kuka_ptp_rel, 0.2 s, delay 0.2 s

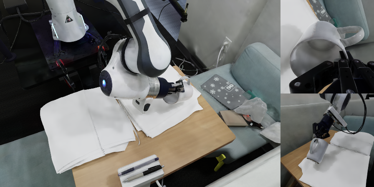R joints -1 39 10 -112 78 131 -29, 572 249 148, 6 83 -56, 52 45 73, 6. Camera 882 -125 717, -52 32 -79, 52 85 0

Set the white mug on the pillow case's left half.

PTP_REL {A1 -3.03, A2 2.92, A3 1.39, A4 -3.60, A5 7.85, A6 -5.80, A7 -9.91}
GRIP(0.5)
